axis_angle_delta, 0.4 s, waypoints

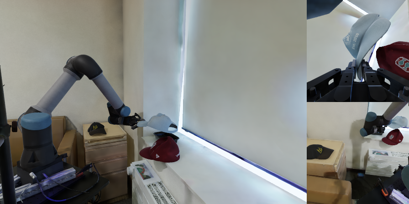R 546 -269 241, 1 -100 8, -51 -7 -85, 10. Camera -388 -829 530, 88 45 -13, 45 -89 2

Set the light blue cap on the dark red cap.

position: 2.3 -4.3 -5.0; rotation: -0.17 0.09 -0.98 5.0; gripper: 0.0
